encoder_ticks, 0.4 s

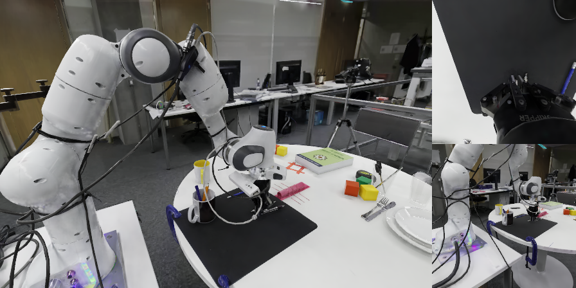R joints -12 33 7 -120 -6 153 -1, 579 -40 24, 0 1 -100, 0 100 1, 12. Camera 129 -579 578, 42 83 -36, 88 -47 -3
1915,2421,2130,686,1980,3784,2037,12

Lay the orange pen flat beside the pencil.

1917,2431,2123,688,1965,3785,2047,24
